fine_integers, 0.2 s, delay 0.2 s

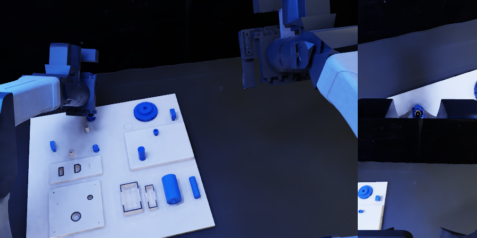R 337 -247 228, 74 2 -68, 2 -100 -1, 74. L 477 129 35, 62 -16 -77, -25 -97 0, 16. Camera -122 5 725, 61 -11 -78, -18 -98 0
33659,-24722,22758,-28639,-282,-12574,7400,47692,12877,3473,28594,-3624,10247,1609

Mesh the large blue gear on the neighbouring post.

33658,-24721,22757,-28646,-282,-12558,7400,47669,12904,5699,28593,-3614,10207,5182
